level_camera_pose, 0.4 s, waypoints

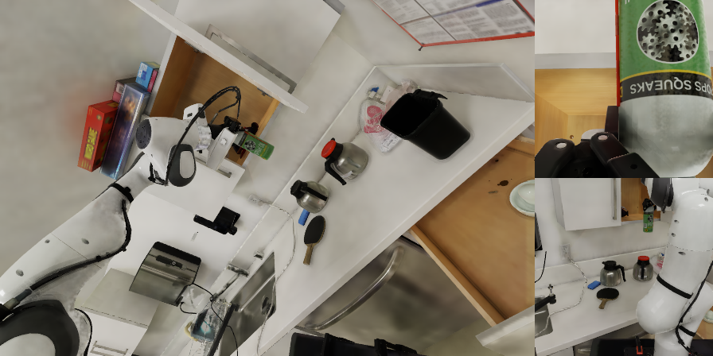R -251 27 759, 5 59 81, -100 1 6, 63. Camera 599, -40 24 88, 52 86 0
R437507440505559581400501506063

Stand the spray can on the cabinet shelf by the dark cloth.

R441482453505559581400501506023
